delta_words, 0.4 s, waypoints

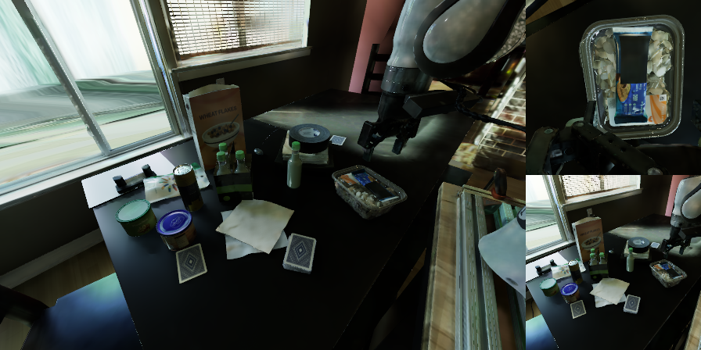R 299 294 462, 2 100 -1, -96 1 -29, 89. Camera 463, -2 59 81, 100 4 0

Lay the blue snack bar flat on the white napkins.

R right 1 down 3 tipaway 0 close 2
